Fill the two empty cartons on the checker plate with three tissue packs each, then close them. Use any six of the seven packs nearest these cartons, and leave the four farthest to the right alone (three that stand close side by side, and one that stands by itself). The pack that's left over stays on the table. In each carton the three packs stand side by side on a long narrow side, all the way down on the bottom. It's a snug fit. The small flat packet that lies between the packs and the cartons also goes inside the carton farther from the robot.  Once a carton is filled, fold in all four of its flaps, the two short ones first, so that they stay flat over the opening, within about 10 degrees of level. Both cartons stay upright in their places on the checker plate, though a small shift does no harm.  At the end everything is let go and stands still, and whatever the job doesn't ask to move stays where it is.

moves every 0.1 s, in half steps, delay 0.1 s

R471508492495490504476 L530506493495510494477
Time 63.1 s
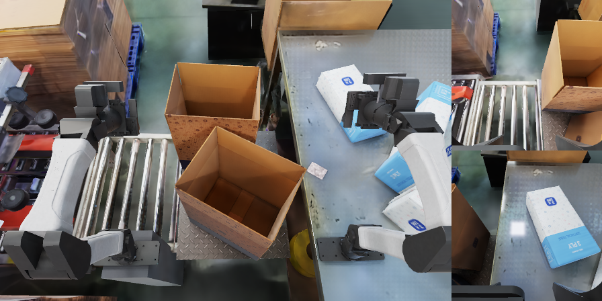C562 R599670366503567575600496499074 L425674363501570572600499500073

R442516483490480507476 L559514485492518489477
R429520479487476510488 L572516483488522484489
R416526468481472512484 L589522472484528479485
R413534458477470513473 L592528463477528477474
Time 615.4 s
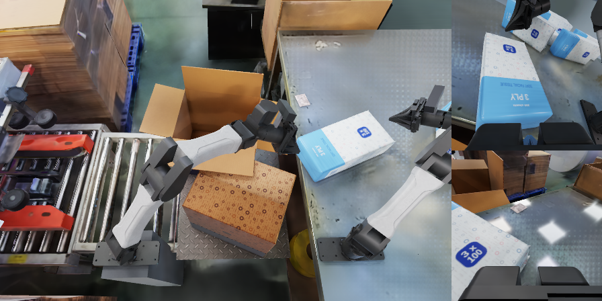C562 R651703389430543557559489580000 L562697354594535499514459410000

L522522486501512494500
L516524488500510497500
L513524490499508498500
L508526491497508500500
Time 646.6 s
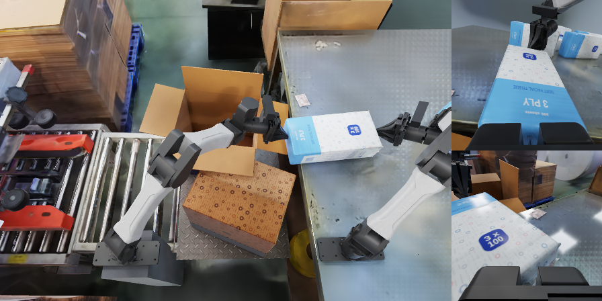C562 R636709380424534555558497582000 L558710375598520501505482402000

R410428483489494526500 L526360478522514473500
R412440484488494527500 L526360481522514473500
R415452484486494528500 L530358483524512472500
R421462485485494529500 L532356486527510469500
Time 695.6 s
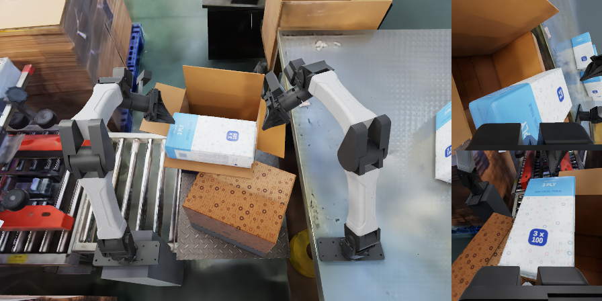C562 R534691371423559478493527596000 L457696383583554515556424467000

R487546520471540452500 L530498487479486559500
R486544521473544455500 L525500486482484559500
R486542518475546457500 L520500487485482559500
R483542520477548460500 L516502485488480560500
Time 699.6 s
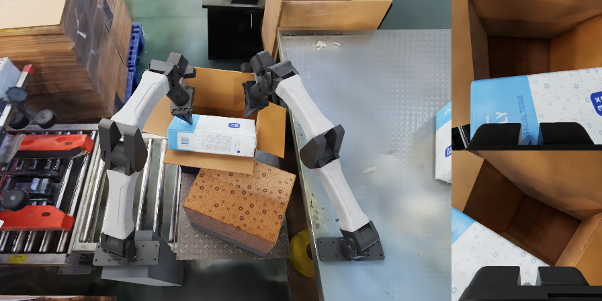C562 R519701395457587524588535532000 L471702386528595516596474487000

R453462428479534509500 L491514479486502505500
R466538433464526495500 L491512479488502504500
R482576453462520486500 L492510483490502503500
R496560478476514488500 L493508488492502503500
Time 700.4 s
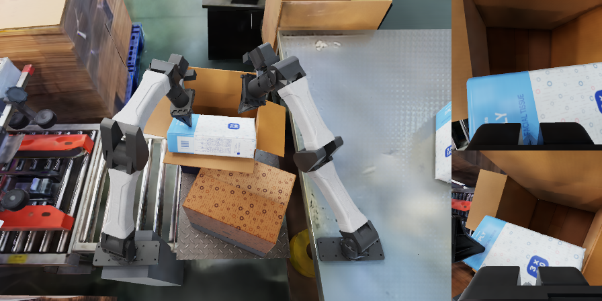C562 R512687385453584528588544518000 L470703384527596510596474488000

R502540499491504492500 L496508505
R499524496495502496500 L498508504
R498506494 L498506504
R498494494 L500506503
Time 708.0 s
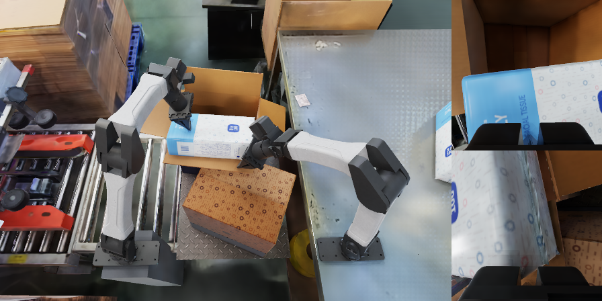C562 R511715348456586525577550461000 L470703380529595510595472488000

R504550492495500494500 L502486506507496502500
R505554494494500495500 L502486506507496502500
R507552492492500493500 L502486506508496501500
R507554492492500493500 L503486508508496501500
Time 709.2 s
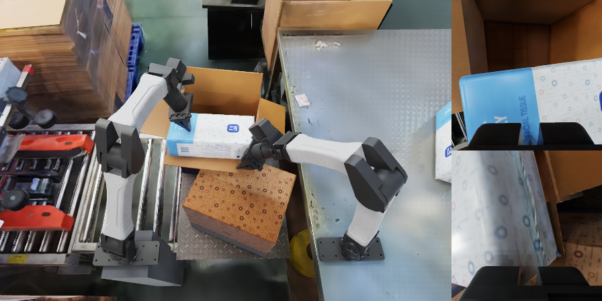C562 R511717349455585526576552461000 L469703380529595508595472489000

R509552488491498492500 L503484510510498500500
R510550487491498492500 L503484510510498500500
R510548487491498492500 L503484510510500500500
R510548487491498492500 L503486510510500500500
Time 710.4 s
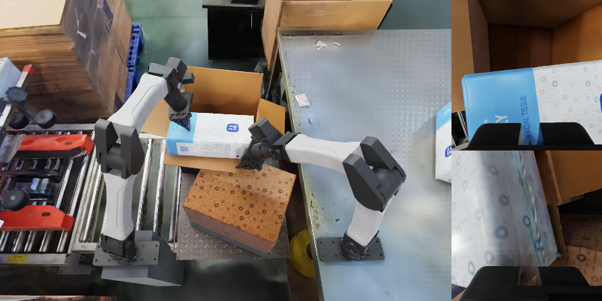C562 R510717350455585527576553462000 L469703380526596511596475490000

R514546482490498490500 L507492502
R514546482489498488500 L507490502
R514548482489498488500 L507492502
R514546482489498488500 L506492501
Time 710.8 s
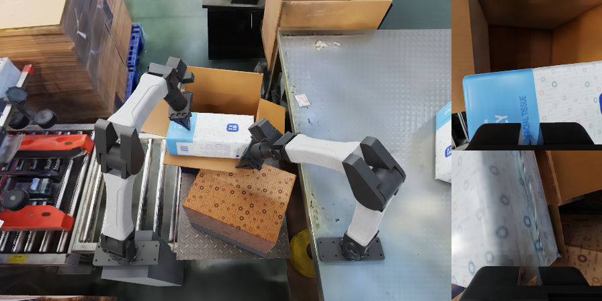C562 R510718350454585527576553462000 L469702381527596512596475490000

R514546482489498488500 L503492500
R514546482490498490500 L503492500
R516546481489498488500 L502494499
R516546481489498488500 L502494499
R514546479489498488500 L502494499
R516546481489498488500 L503494498
R516546481489498488500 L503494498
R516546481489498488500 L503494498
R516546481489498488500 L503496498
R514546482489498488500 L502496499
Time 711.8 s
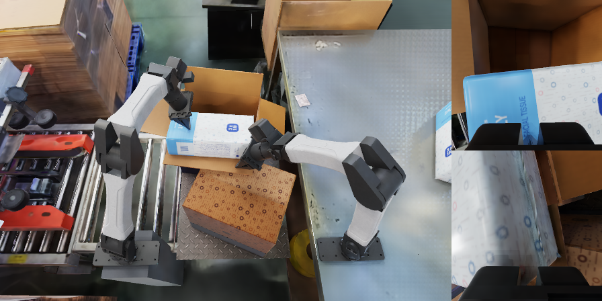C562 R510718350454585527576553462000 L469702381527595513596474490000

R516546481487498490500 L502496499
R516546481489498488500
R514546482489498488500
R516546481487498490500 L498502497
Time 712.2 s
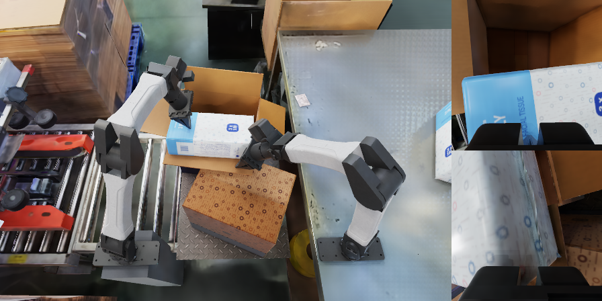C562 R510718350454585527576553462000 L470701382528595513596473489000

R500500500500500500500 L500500500500500500500
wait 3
L497498490503500500500
L493498478506502498500
R502504499 L493508478
R502504499 L496520488
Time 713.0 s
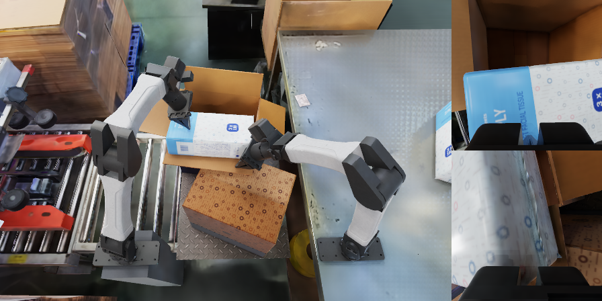C562 R510718350454585528575553462000 L469699378529595515596473489000

R501498494 L500532503500502503500
R502492489 L497540500495502504500
R507478480494512499500 L495540496492502506500
R514466469490524500500 L495540496491502504500
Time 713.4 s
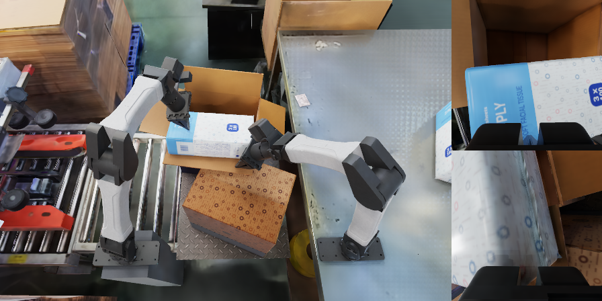C562 R510717350455584528575553461000 L469699378529594517595472488000

R522464463484536499500 L493540500489502506500
R533466465482542499500 L494538505489502506500
R539474478480548497500 L494540509488502507500
R544484485479552496500 L493546508483502508500
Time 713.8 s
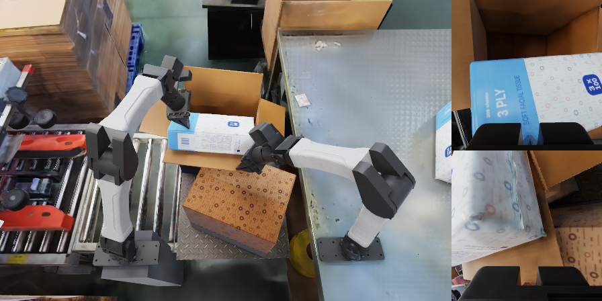C562 R511713346457585530568552449000 L469697380530593519595472488000

R546492488478552494500 L492558499477504510500
R546496488478552494500 L491562492473504511500
R537512492482538496500 L491556492477502510500
R528526494488524497500 L494548492482502509500
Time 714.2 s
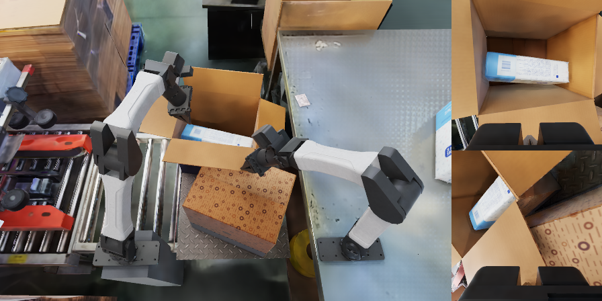C562 R515713347466588532554547430000 L470698384530594518595472488000

R521526494493514498500 L493546490483502508500
R518530497496508498500 L493548490483502508500
R514532499498506497500 L493552488483502508500
R513534500498504497500 L492554486482502509500
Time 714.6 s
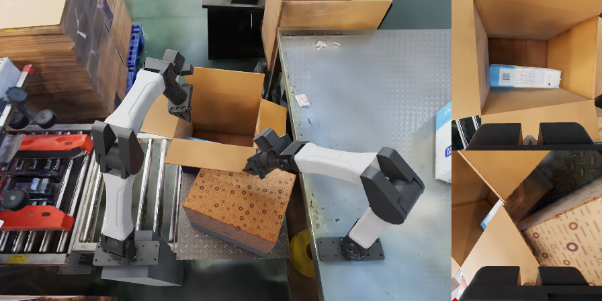C562 R516716346467589532549545425000 L470697385530594518595472487000

R512534503496504495500 L492554486483502508500
R511536502496502495500 L492554486483502508500
R511536502496502495500 L493550488485502506500
R511528502 L493536488488502507500
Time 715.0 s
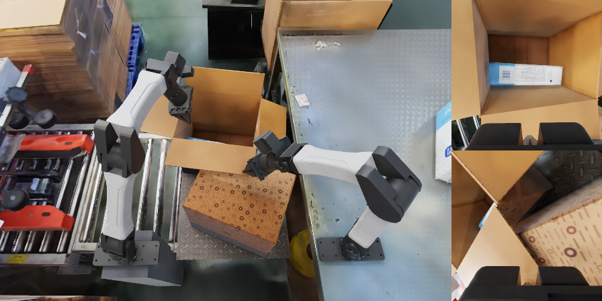C562 R516719346467589532548545425000 L470700384529595515595473488000

R511528502 L494520492492500503500
R511528502 L495506494
R510526500
R510522500
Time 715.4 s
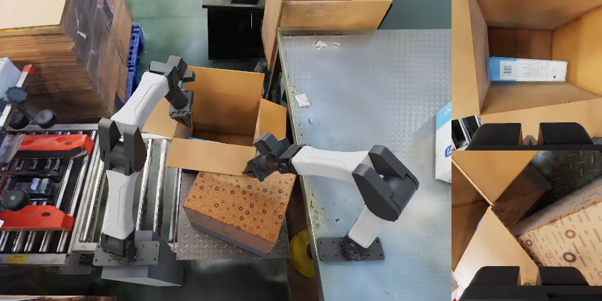C562 R516721346467589532548545425000 L470703383527596510596474489000

R510518500
R513516500 L498496504
R511516502 L498494504
R509514498 L498494504
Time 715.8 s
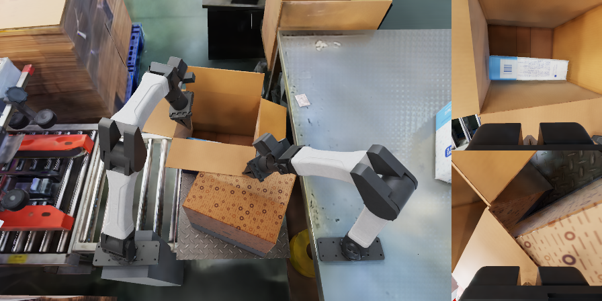C562 R516722346467589532548545425000 L469704382527596510596474489000

R509512498 L501494504
R509508498 L501496504
R509508498 L502496503
R509508498 L501496504
R509508498 L501496504
R509508498 L502496503
R509508498 L502496503
R509508498 L501496504
R509508498 L501496502
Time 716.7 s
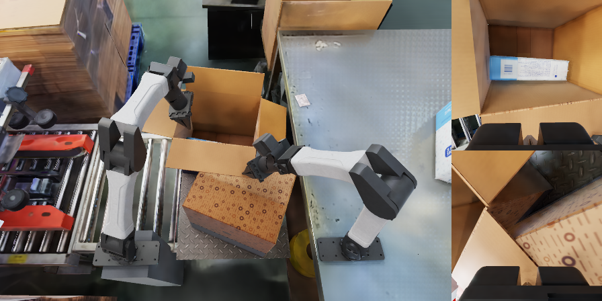C562 R516722346467589532548545425000 L469704382527596510596474489000

R509508498 L502496503
R508508497 L502496503
R508508497 L502494503
R509508498 L502494503
R508478497 L502494503
R508448497499502496500 L501494502
R508432497 L501494502
R495414516504492492500 L501494502
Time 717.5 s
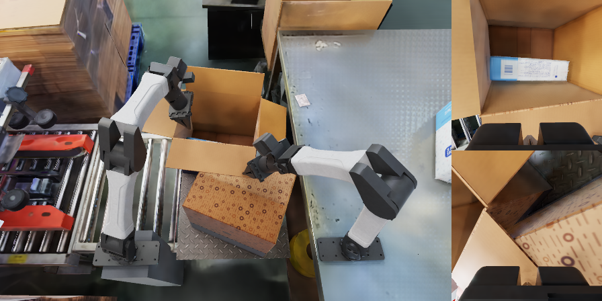C562 R517722346469590530549543424000 L469704383527596510596474489000

R472396539510478493500 L501494502
R458392547514474499500 L501496502
R449410556518464497500 L499518518508502514500
R458442547513456488500 L498540537516502528500
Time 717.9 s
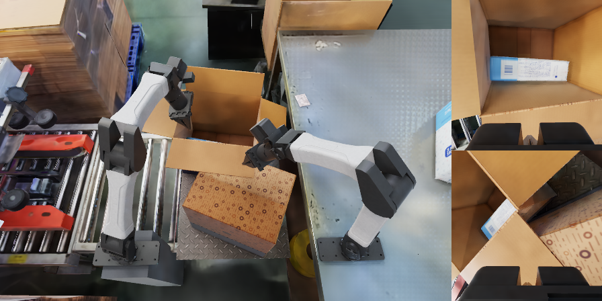C562 R515711353472590532556543429000 L469704383526596511596475489000

R460460550512450483500 L495556554522500539500
R461458557514446485500 L499568561524500545500
R465456557515444486500 L501582564522500546500
R463458558516444488500 L496594564521496547500
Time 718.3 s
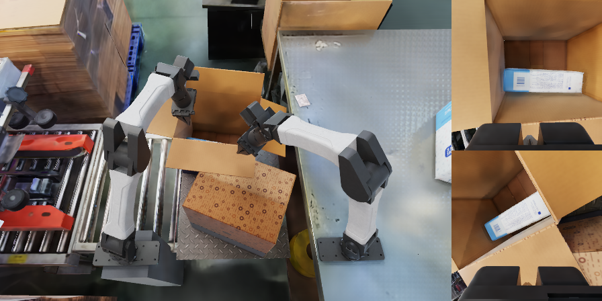C562 R511711363476592530572538442000 L468706389512597523599491486000

R467468553515442486500 L493602563520494550500
R472478549513440488500 L491602564523492550500
R476484541512444489500 L497608552517494535500
R484486535508448491500 L499616538507494522500
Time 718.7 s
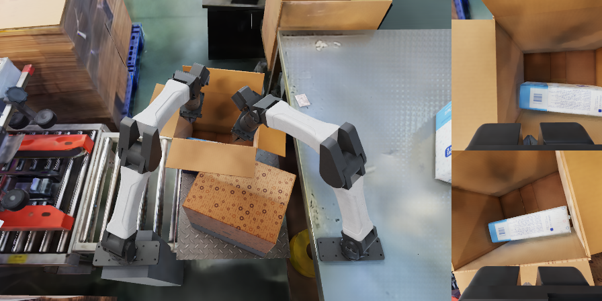C562 R508714375478593530588532465000 L468718398488593536598518487000

R483484528508452494500 L497622525500496513500
R481490527508454497500 L498634514493496508500
R479498526506454498500 L499642506488498504500
R479504526506454501500 L499646498487498502500
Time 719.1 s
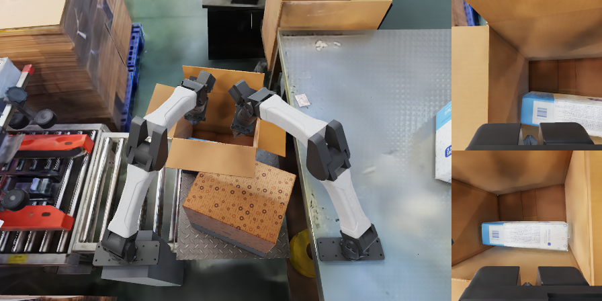C562 R509719382481594528595525482000 L469729403485591539597521488000

R478520514499462506500 L498650497485498504500
R478534504494470509500 L497648500485498504500
R473536498491478512500 L497642502488498504500
R464540495491484514500 L499622508490498503500
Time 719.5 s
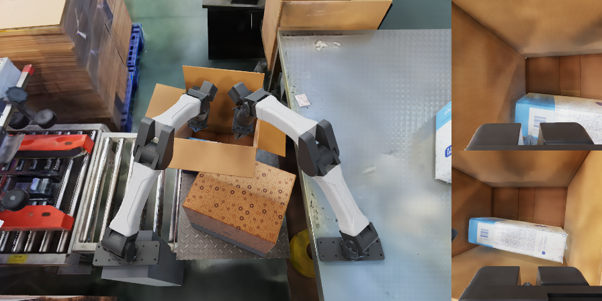C562 R511729384482596522598520492000 L470743404483592536597522488000

R456538495492490519500 L498600511493498500500
R453534498493492523500 L498586511494498499500
R449534506495494524500 L493570500492498499500
R450536510497494525500 L490562493490498500500
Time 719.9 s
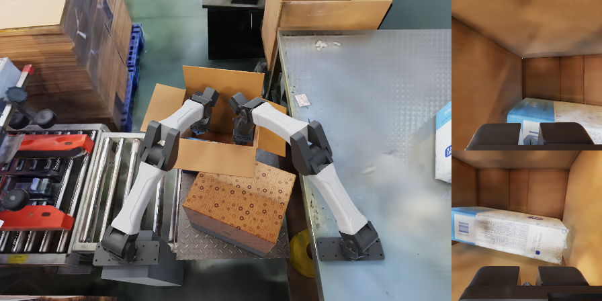C562 R512744380483598511598518492000 L471753407483592536597522488000

R451532512498494524500 L488558487488498501500
R448512517501494524500 L490554483488500501500
R444492522507494525500 L490556480488500501500
R441480528508494527500 L489558478487500502500
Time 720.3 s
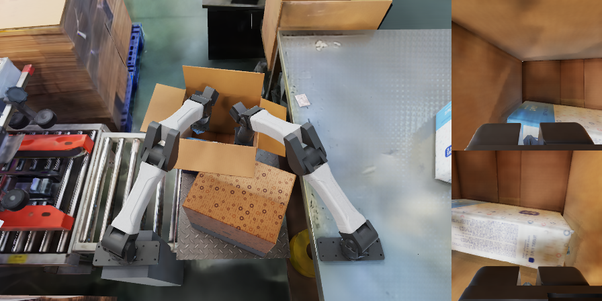C562 R513756378483599504598517490000 L471753408484592537597522488000

R442474526509494526500 L490554480487500502500
R444478525508494524500 L492542483490500500500
R449478521507496522500 L498518487493500500500
R449478521507496522500 L501496494
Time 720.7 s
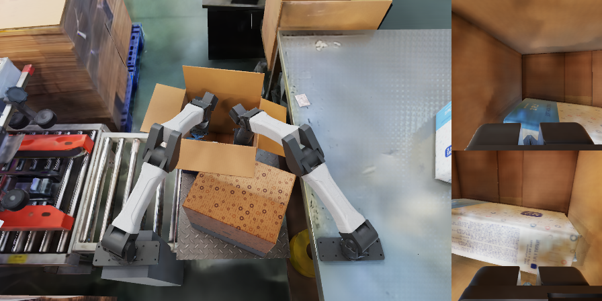C562 R512759378481598502598519490000 L469761406482593532597523488000

R450476520507496522500 L504492495
R450474523509496521500 L504492495
R448472524509496521500 L503492498
R449466526510496523500 L503492498
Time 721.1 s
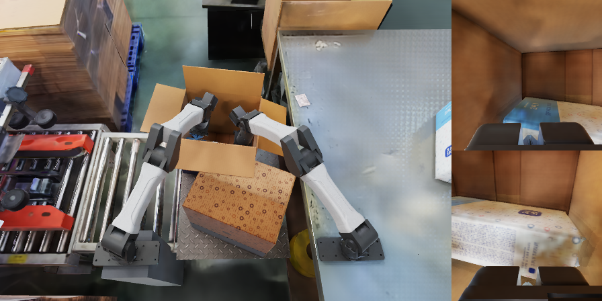C562 R512762377481598500598519490000 L469761406482593531597523488000

R451460525510496523500 L503492500
R453458523510496520500 L503496500
R453458523510496520500 L503496500
R451458522510496520500 L504496502
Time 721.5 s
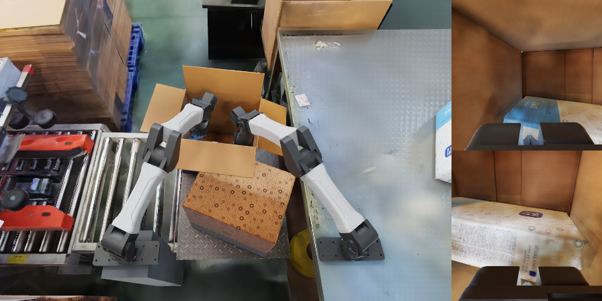C562 R512762378480598500597520490000 L469761405482593531597523488000

R456462521509496518500 L504496502
R465470514508496514500 L501496502
R479478509506498508500 L501496502
R490488503
